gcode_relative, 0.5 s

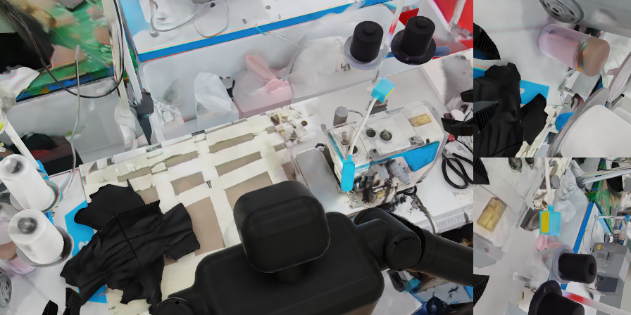R 265 -549 299, 72 39 -57, 48 -88 0, 94. L 204 472 102, 87 -8 -48, 15 -89 43, 51. Camera -251 197 1327, 48 -18 -86, -35 -94 0

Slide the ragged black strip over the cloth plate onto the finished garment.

M2
